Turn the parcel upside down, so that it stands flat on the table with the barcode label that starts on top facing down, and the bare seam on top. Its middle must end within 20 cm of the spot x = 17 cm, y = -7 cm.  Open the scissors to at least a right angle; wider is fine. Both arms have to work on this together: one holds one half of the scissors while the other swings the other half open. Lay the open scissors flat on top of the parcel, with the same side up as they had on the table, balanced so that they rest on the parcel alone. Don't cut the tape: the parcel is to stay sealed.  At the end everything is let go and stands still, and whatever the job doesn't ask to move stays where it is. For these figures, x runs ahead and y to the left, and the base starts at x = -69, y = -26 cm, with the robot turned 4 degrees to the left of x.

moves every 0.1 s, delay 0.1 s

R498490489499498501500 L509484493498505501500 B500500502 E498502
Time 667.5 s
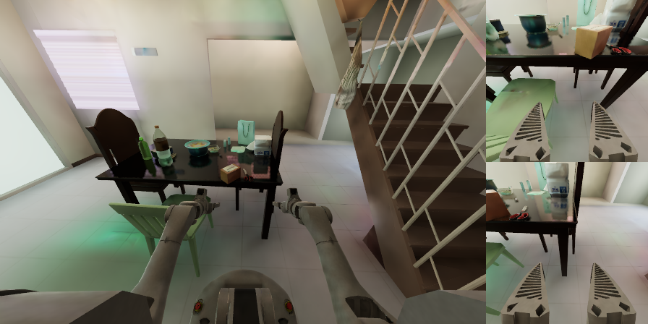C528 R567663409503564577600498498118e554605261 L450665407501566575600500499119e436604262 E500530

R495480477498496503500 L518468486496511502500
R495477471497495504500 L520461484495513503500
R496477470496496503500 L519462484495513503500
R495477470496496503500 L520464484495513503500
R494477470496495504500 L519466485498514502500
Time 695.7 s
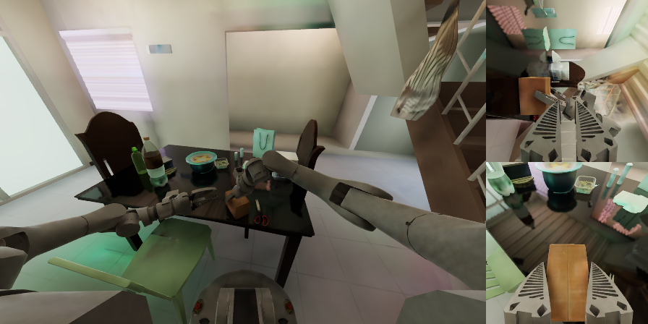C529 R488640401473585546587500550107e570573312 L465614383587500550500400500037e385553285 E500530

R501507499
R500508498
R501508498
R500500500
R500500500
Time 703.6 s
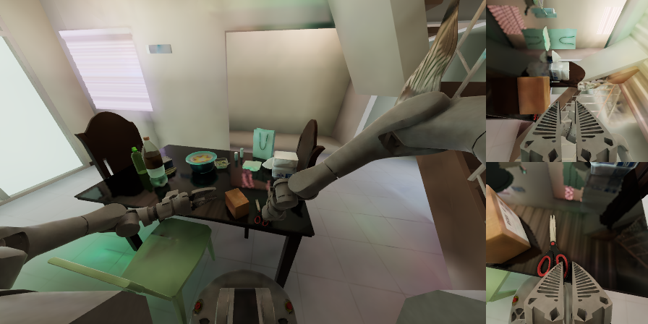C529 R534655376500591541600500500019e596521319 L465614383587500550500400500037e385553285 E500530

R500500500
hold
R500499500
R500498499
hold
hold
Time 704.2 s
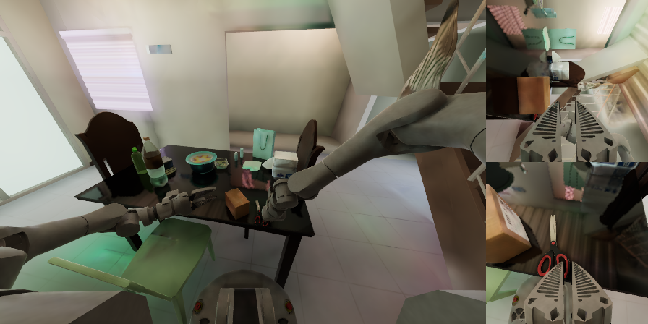C529 R533655376500591541600500500018e595520320 L465614383587500550500400500037e385553285 E500530

R501499500
R501499500500500500482
R501500500500500500482
R501500500500500500493
R500500500500500500492
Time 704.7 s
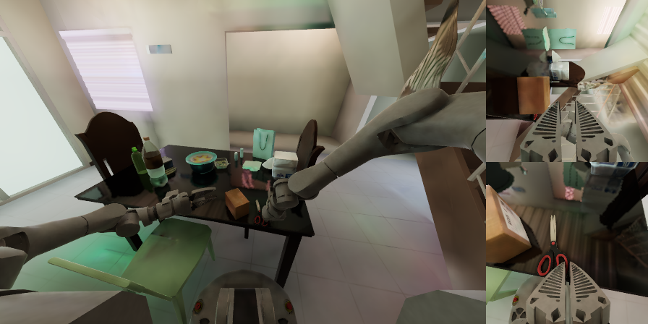C529 R534655376500591541600500500008e595519319 L465614383587500550500400500037e385553285 E500530

R500500500500500500492
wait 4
R499485501 L505501502500497500500
R498470502 L509502504500493500500
R498474503 L507502503500494500500
R496472504 L505503502500495501500
R496467502 L506501505500494500500
R495467504500499500492 L507501504500494500500
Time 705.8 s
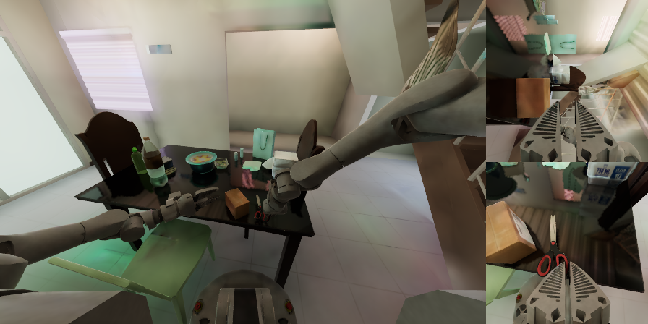C529 R533644376500591540600500499008e597512318 L469614385582500557500400500037e383553281 E500530

R493468507500498500492 L507502503500494500500
R490465508 L507501505500493500500
R491470508501498500492 L507502504500494500500
R488474513501497500492 L507502504500493500500
R482474516500497500492 L508501505500492500500
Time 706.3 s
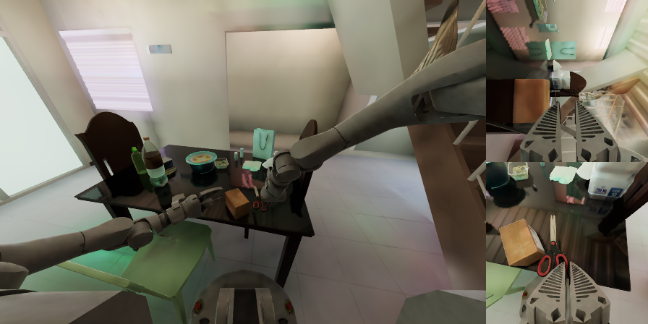C529 R530629379499591541600500502008e597504316 L473615386576500565500400500037e382554277 E500530

R485480514 L506501503500494500500
R482487515500496500492 L505501504500495500500e501509491
R476489519500495500492 L506502505500493500500e502511491
R475491518500495500492 L510507499499494499500
R475495517499495500492e484510511 L509505500499495499500
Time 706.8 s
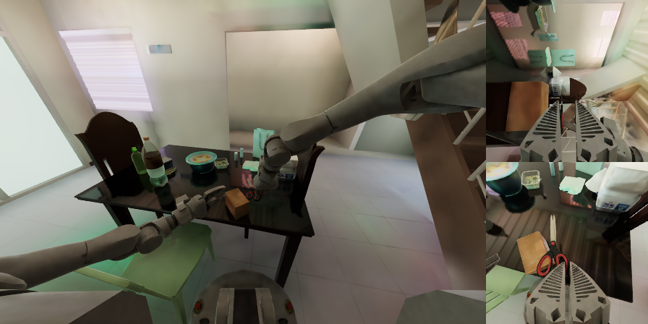C529 R521620388497591541600500508008e591501318 L476615388569500573501400499037e382557274 E500530

R472496519499495500492e482514512 L508502504499494499500
R477499518499495500492 L507502504499494500500
R485501510500497500492 L505501503500496500500
R485499509500497500492 L503500503500497499500
R484498510500497500492 L504500502500497499500
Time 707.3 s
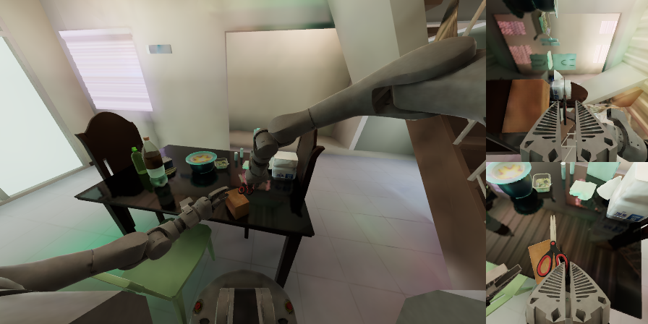C529 R511618396494591540599500514008e583505323 L479617389563500578501400500037e383561272 E500530

R484498509500497500492 L504500502500497500500
R486499506e493510505 L503501501500497500500
R488499504499498501492e495510504 L503501501
R494502503 L503501501500498500500
R494500503500498500492 L502500501
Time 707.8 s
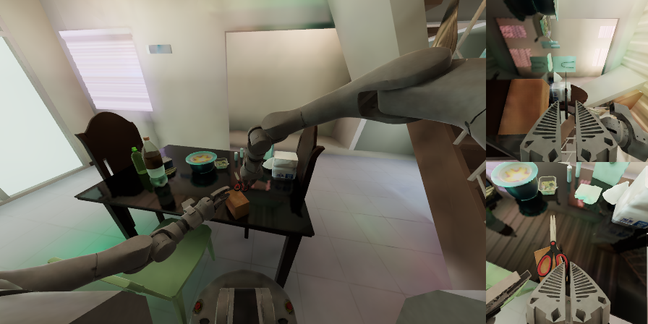C529 R506617400493591540599500517008e579508325 L480617390560500580500400500037e384563272 E500530

R491499503 L503500500
R492499502 L502500500
R492499502 L502501500500499500500
R492500502499498501492 L502501501e502506496
R493500501 L502501500
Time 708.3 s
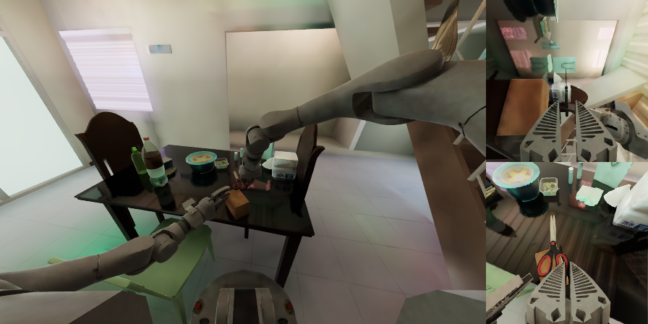C529 R504616402493591541598499519008e577508325 L481617391559500581500400500037e385564272 E500530

R495500499 L502502499
R496500499e500506501 L502502499
R496500499e501506501
R499502498
hold
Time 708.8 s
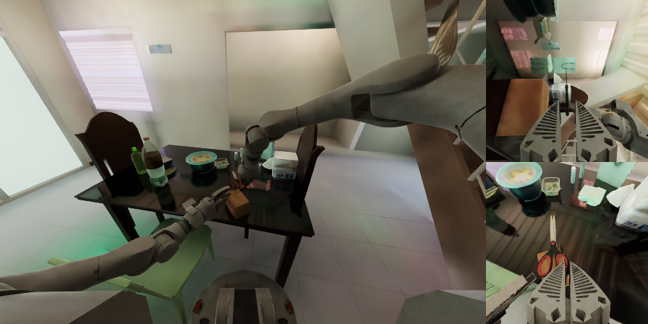C529 R503616402492591540598500520008e577510326 L481617391558500581500400500037e385565271 E500530

hold
hold
L505500507
L510500513
L511498515
L507498509
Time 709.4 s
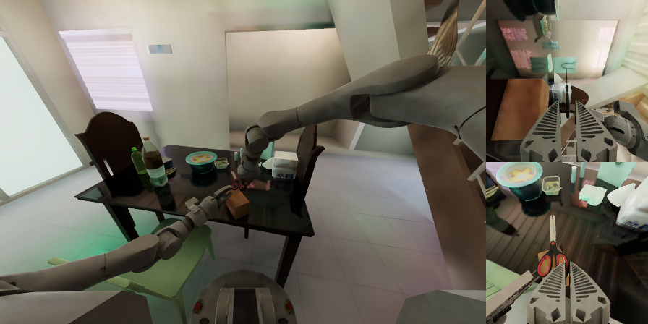C529 R502616402492591540598500520008e576510326 L484617394558500581500400500037e386567272 E500530

L505499507
L505500507
L506500507
L505499506
L504500505
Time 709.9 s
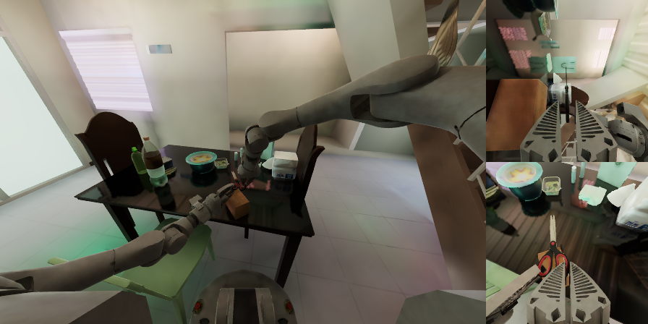C529 R502616402492591540598500520008e577510326 L486617397558500581500400500037e389569275 E500530

L504500505
L504500505
L504500505
L502500503
L501500501500500500495
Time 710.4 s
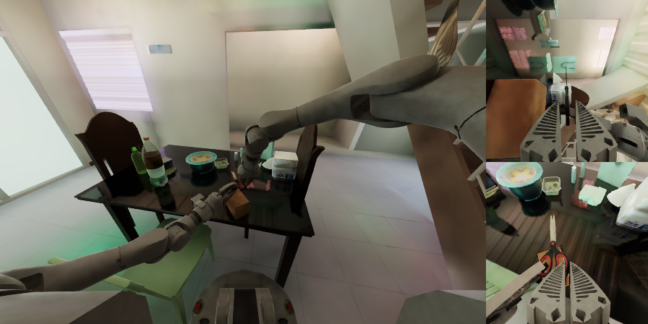C529 R502616402492591540598500520008e577510326 L488617399558500581500400500037e390570276 E500530

L500500501500500500495
L500500501500500500490
L500500501500500500490
L500500500500500500490
L500500500500500500490
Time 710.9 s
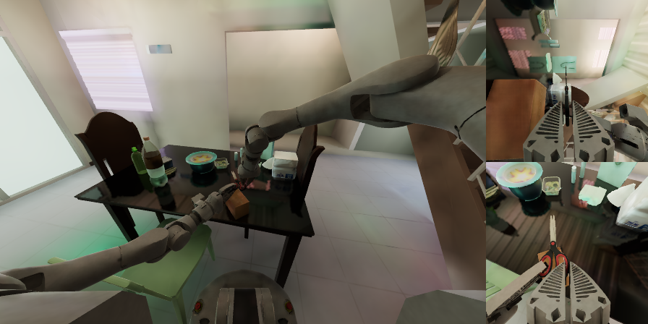C529 R502616402492591540598500520008e577510326 L488617400558500581500400500021e390570276 E500530

L500500500500500500490
L500500500500500500493
L500500500500500500494
L500500500500500500495
L500500500500500500495
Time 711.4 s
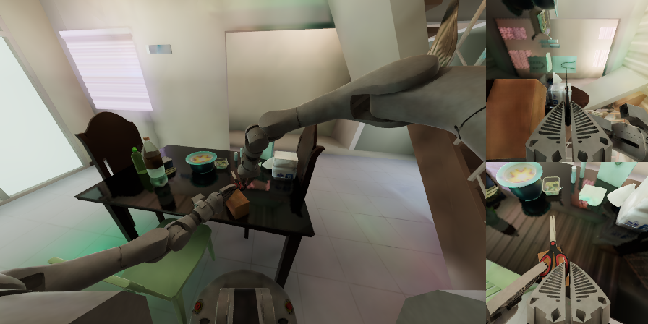C529 R502616402492591540598500520008e577510326 L488617399558500581500400500011e390570276 E500530

L500500500500500500505
hold
hold
hold
R504500501500492500492 L498500497500504500500
R507500501500484500492 L495500494500508500500
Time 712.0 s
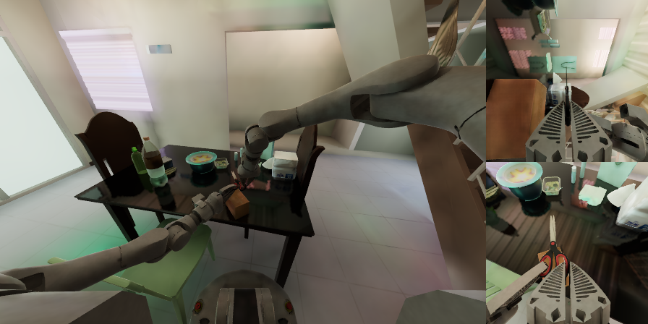C529 R502616402491591540597500522008e577510326 L488617399559500581500400500011e390570277 E500530

R508500500500481500492 L494499492500511500500
R508499500500481500492 L494498492500511500500
R508499501499481500492 L493498493500511500500
R507499502499481500492e508505498 L493498493500511500500
R506500502499481500492e507507499 L493498494500511500500
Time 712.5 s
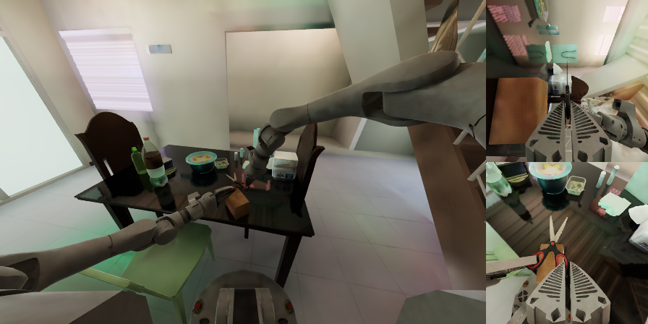C529 R505616403478591535584499555008e582509324 L486617395573500569500400500011e388564280 E500530

R506502501499481501492 L493499494500510500500
R505501502499481500492 L494499495500510500500
R504501502499482500492 L494499496500510500500
R503501503499482500492 L494499496500510500500
R501501504500482500492 L493498497500510500500
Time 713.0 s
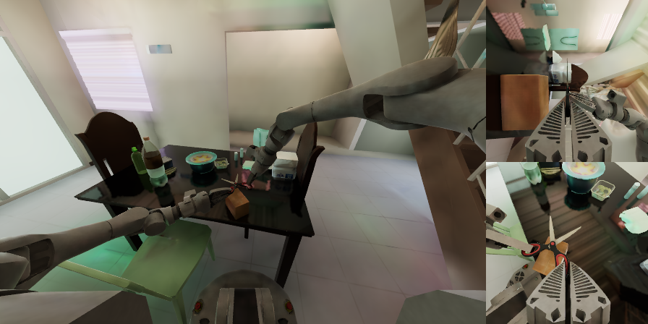C529 R507616404467591524560500580008e583511324 L483617391585500553500400501011e390561287 E500530

R501501503500489500492 L495498500501506500500
R500501503500490500492 L496498501501505500500
R500502503500487500492 L497499498500506500500
R500501503501488500492 L496498500500506500500
R499501503500488500492 L496498499500507500500
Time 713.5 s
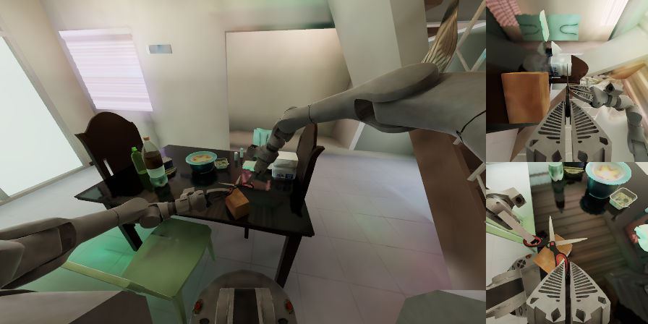C529 R506616405462591515539501592008e580513325 L481617389591500542500400500011e394559295 E500530

R499501503500486499492e491514504 L497498499500507500500
R499501504501487499492 L497498501500506500500
R500503502500494500492 L498498502500503500500
R501502502 L500497503
R502502500
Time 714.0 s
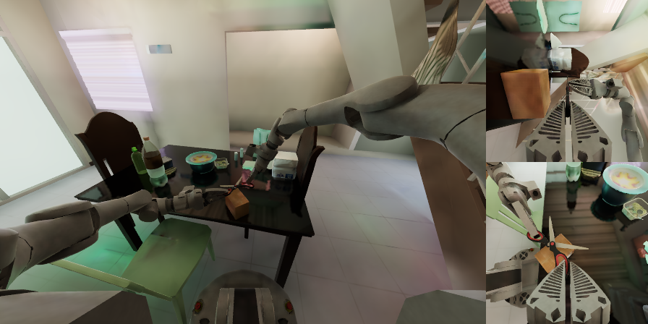C529 R505616406460591509522500598008e577517326 L480617388594501533501400500011e401557304 E500530

R502502500
R502501500 L500498501
L500498501
L499498501
L499498501
L500498501500500499523
L500498501500500499523
L500501500500500500514
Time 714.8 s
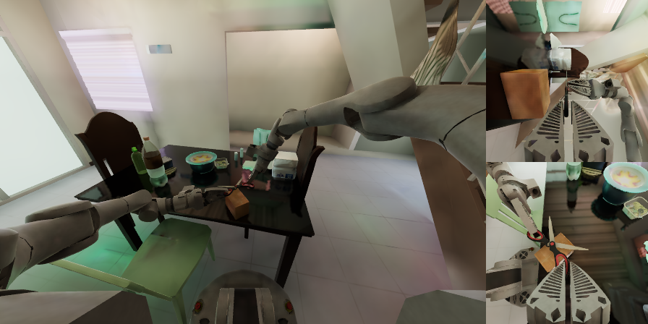C529 R506616406460591509522500598008e577517326 L480617388594500534500400500025e401557304 E500530

R498499500 L500502499
L500502499
hold
hold
L486501495
L472501490
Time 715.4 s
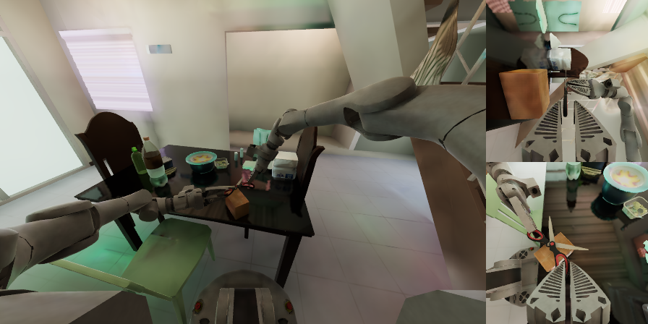C529 R506616406461592509522500598008e577517326 L479616388594500533500400500032e401557304 E500530

L463503488
L474501493
R499514500 L486500491
R498526500 L492500486
R498525500 L493501488
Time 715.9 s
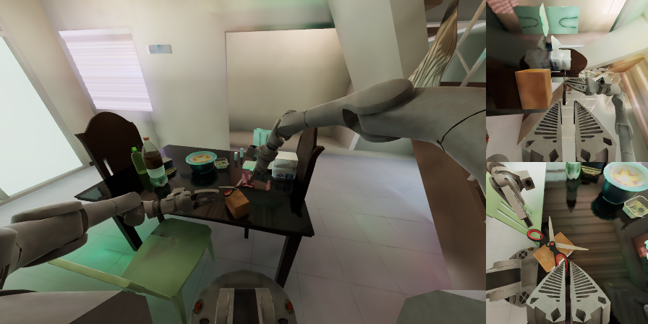C529 R506619406460591509522500598008e576519327 L468617382594500533500400500032e398556302 E500530

R499521501 L493501490
R501519502 L494499490
R501519501 L494500490
R501516501 L495500493
R502512501 L496500494
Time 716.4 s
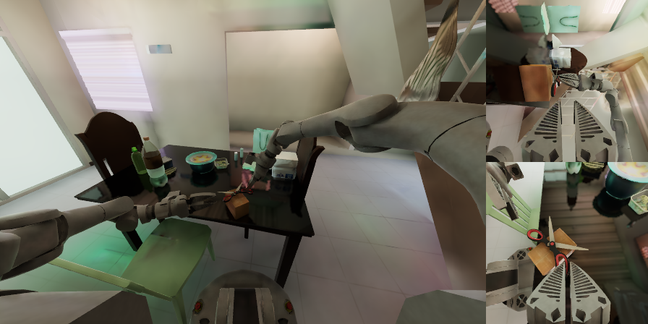C529 R505628406460591508522501598008e575525327 L466617376594500533500400501032e393555296 E500530

R502508501 L496499494e494504490
R502506501 L496500495e495504490
R502506502 L498506490
R502506502 L499505491
R502506501 L498501494
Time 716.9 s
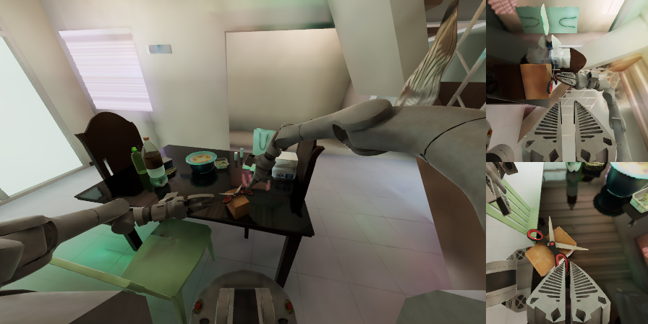C529 R505630406460591508522501598008e574527327 L464617374594500534500400500032e390556292 E500530

R502506500 L498500495
R503505501 L498499498
R503504501
R502503501 L499499502
R502503501
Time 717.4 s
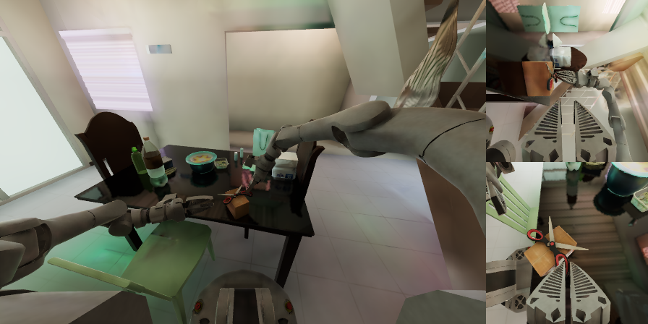C529 R505632406460591508522501598008e574527327 L463617372594501533500400501032e389555291 E500530

R502503501
R502502501
R502502500
R502502500
R502501500
hold
R501500500500500500514
R501500500500500500511
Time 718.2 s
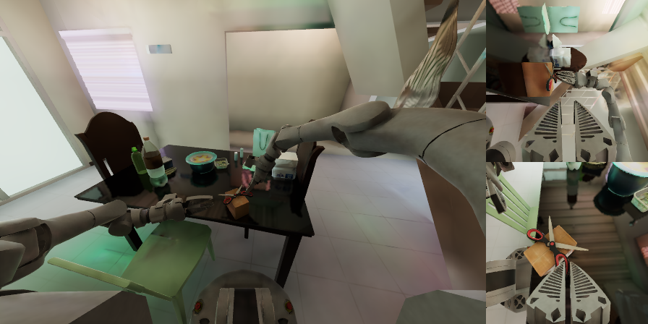C529 R505632406460591508522500598009e574528327 L463617372594500533500400501032e389555291 E500530

R500500501500500500509
hold
hold
hold
R500492498
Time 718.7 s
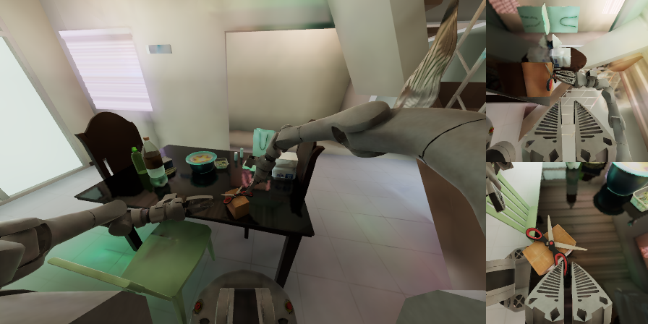C529 R506632407461591509522500598017e574527327 L463617372594500533500400500032e389555291 E500530

R502484498
R508470499
R513461499
R517455499
R518453498
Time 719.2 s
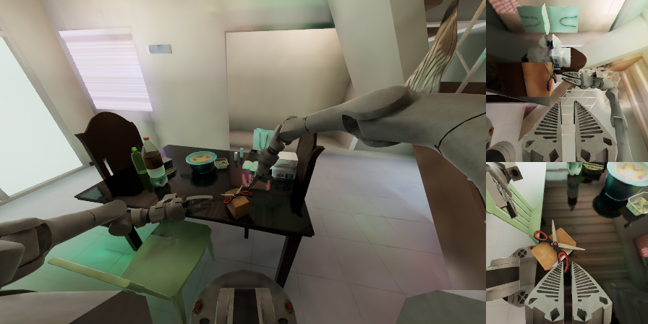C529 R509621405460591508521500598017e578520326 L463617372594500533500400500032e389555291 E500530

R511470500
R504488501e505498498
R501498499e503503500
hold
hold
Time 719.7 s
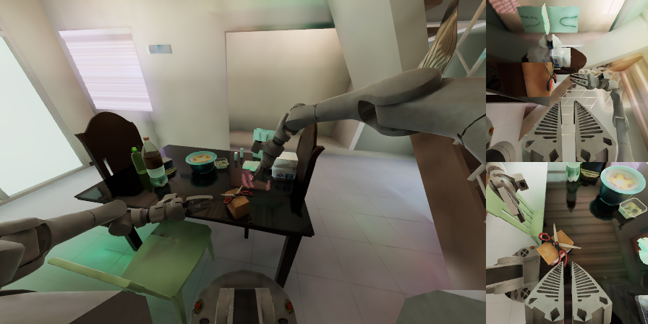C529 R512611405460591509521500598017e582514325 L463617372594500533500400500032e389555291 E500530

hold
hold
hold
hold
hold
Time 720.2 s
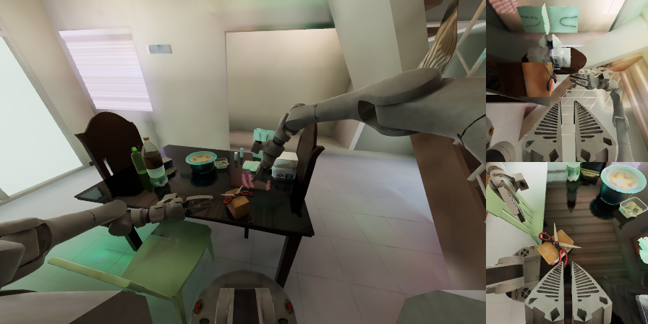C529 R512611405460591509522500598017e582514325 L463617372594500533500400500032e389555291 E500530

hold
hold
hold
hold
hold
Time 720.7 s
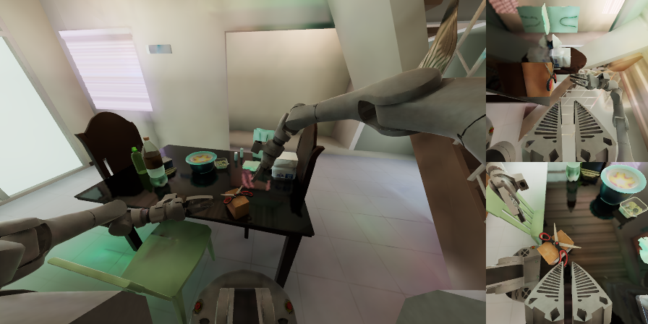C529 R512611405460591508522500598017e582514325 L463617372594500533500400500032e389555291 E500530

hold
hold
hold
hold
hold
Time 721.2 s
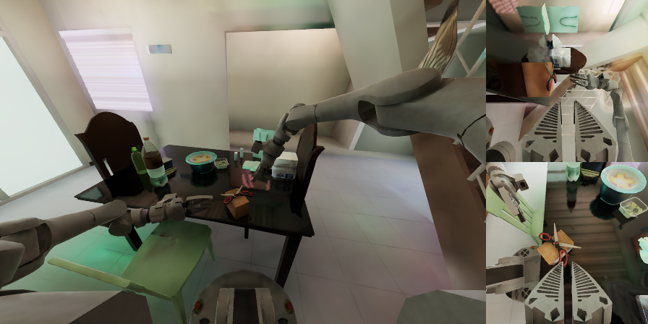C529 R512611405460591508522500598017e582514325 L463617372594500533500400500032e389555291 E500530

done
